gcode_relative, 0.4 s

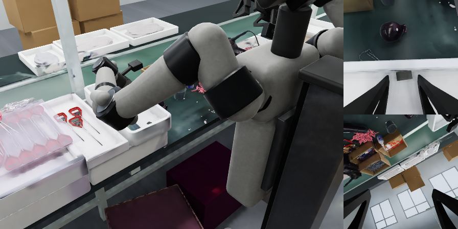R 277 -254 434, 77 3 -63, 30 86 41, 89. L 548 28 129, -4 -59 -81, -100 7 -1, 42. Camera -298 552 726, 63 -53 -57, -65 -76 0

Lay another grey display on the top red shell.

T1 G91 G1 X0.0 Y0.0 Z0.0 A0.0 B0.0 C0.0 S89.0
T2 G91 G1 X0.6 Y-2.3 Z-13.7 A0.1 B0.1 C0.2 S42.9
